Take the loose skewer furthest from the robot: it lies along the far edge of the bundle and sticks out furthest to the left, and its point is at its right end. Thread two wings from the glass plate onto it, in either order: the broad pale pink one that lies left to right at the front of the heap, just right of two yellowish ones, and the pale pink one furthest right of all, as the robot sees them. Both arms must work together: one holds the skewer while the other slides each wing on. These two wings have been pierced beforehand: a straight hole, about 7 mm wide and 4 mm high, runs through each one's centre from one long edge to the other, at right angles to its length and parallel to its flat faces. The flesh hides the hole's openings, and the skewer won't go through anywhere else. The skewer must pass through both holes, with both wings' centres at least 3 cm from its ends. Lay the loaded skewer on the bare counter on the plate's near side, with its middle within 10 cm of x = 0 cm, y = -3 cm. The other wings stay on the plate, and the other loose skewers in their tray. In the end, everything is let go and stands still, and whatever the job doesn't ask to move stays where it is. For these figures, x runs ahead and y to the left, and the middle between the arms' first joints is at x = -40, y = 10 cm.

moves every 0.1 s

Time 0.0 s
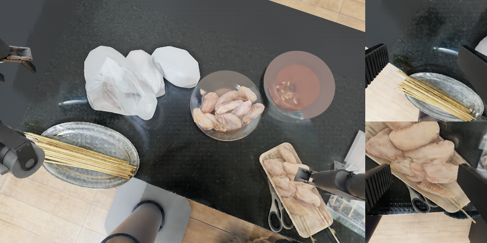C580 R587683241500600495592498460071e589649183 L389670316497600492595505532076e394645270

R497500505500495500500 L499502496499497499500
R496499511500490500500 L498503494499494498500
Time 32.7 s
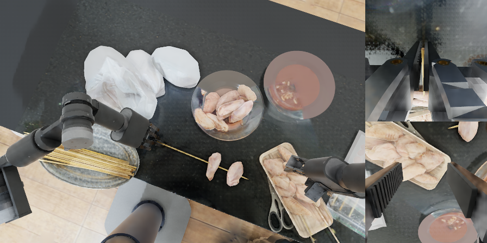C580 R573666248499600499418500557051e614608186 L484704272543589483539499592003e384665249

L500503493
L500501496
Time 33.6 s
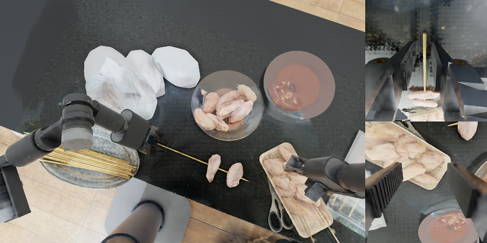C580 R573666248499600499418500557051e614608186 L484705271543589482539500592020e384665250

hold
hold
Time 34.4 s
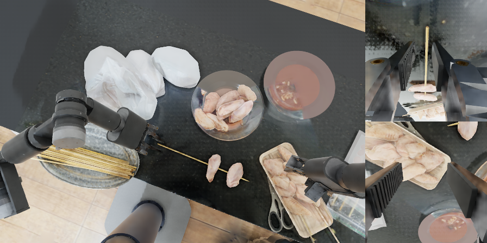C580 R573666248499600499418500557051e614608186 L482698271543588481538501592021e384663253

L492466506
L493466505
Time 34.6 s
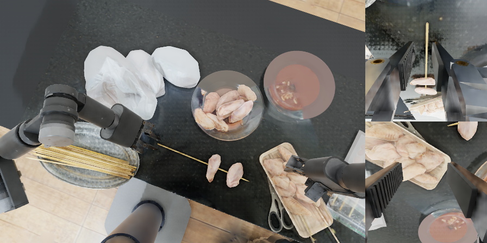C580 R573666248499600499418500557051e614608186 L480691272542589482539501592021e384661256

L495476504
L497485504
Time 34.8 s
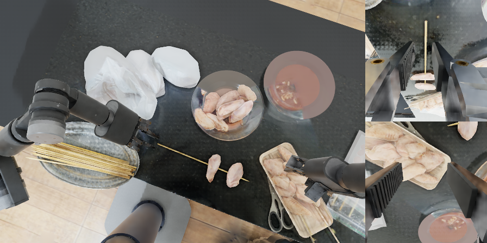C580 R573666248499600499418500557051e614608186 L479687272542589482539500592021e385660258

L499493502
L501498501
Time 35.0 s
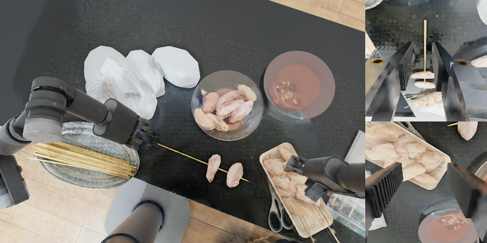C580 R573666248499600499418500557051e614608186 L479686273542589482539500592021e385659259

hold
hold
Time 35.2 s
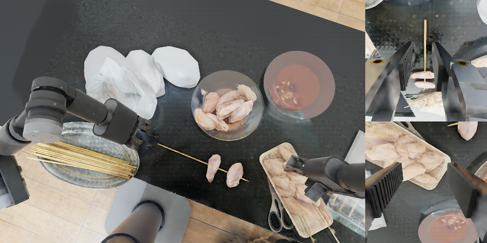C580 R573666248499600499418500557051e614608186 L479686273542589482539500592021e385659259

hold
hold
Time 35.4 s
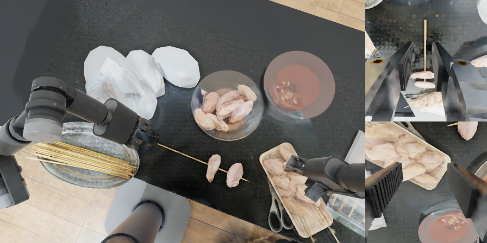C580 R573666248499600499418500557051e614608186 L479686273542589482539500592021e385659259

hold
hold
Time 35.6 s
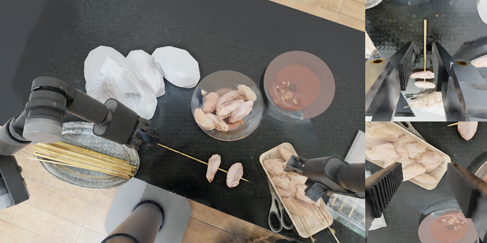C580 R573666248499600499418500557051e614608186 L479686273543589482539500592021e385659259

hold
hold
